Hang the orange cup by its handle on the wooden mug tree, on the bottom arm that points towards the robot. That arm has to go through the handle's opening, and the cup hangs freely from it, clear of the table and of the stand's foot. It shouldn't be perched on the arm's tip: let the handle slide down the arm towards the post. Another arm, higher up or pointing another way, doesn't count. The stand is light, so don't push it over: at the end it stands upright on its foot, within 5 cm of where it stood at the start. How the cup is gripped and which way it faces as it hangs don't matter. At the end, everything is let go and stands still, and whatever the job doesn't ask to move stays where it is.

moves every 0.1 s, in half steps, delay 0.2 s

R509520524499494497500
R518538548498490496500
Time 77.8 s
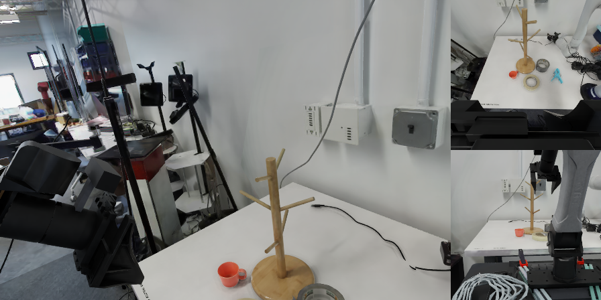C519 R453583339560567544559500419073

R524578577492482498489
R525624594485478502489
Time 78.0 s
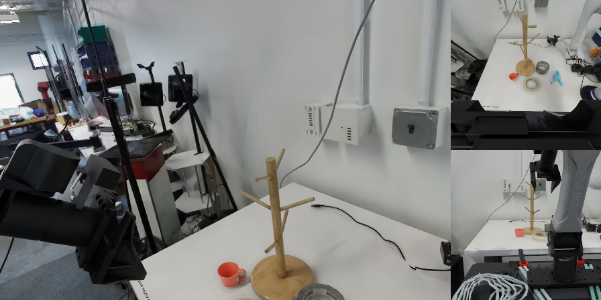C519 R455581342562563547560500420073

R525652599479476504490
R523658595476476505495
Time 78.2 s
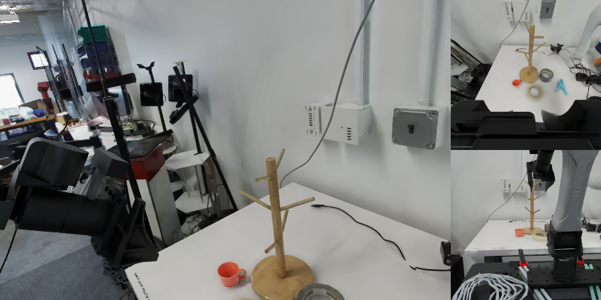C519 R459583350563558552564499423062

R524652593476476502489
R524646593478474498500
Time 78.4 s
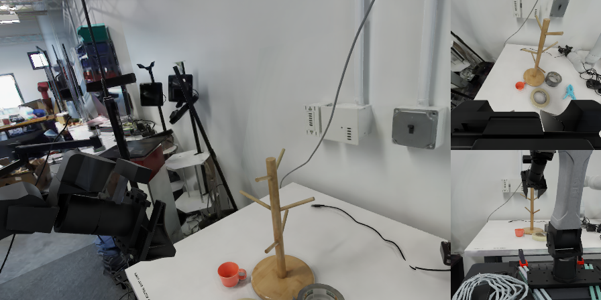C519 R462592361560558555569496428055

R526644590478474498490
R529634587481474496500
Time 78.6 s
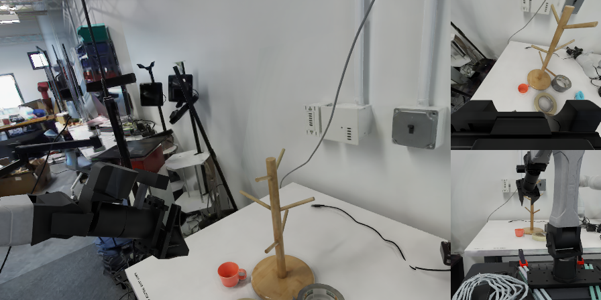C519 R465601370557559557574493433047

R537616578486480496500
R540604570490484497500
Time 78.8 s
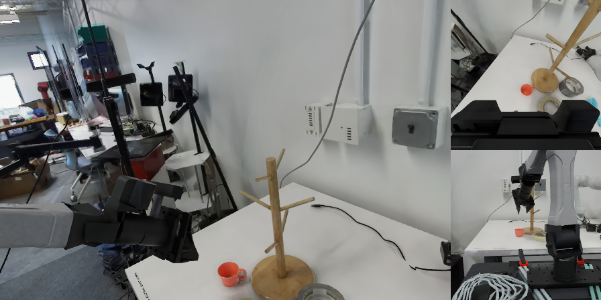C519 R468613377554561558578489438041

R530584551492488498500
R518572536493488500500
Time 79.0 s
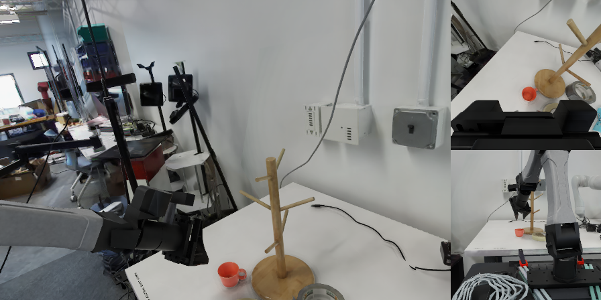C519 R472622384553561558580486442041

R502548520495490501500
R496530514496492502500
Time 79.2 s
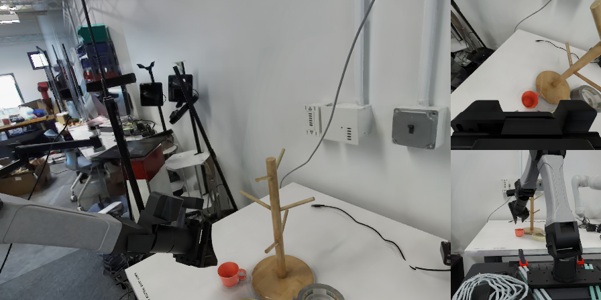C519 R476627388553561559581485443041

R493522508496494502500
R493522508496496502500
